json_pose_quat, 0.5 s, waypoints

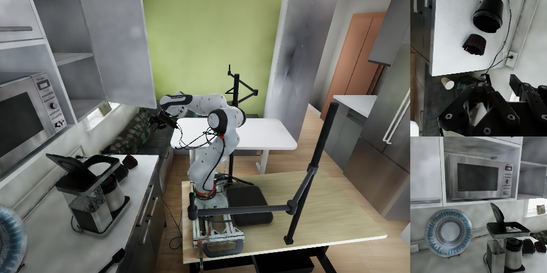R 338 -360 336, 70 -5 -72, 72 12 69, 39. Camera 79 891 976, -8 -86 -50, -100 9 0
{"arm": {"position": [0.338, -0.360, 0.336], "rotation": [0.298, 0.622, 0.686, 0.231], "gripper": 0.039}}

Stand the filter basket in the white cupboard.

{"arm": {"position": [0.387, -0.313, 0.238], "rotation": [0.251, 0.743, 0.588, 0.197], "gripper": 0.040}}
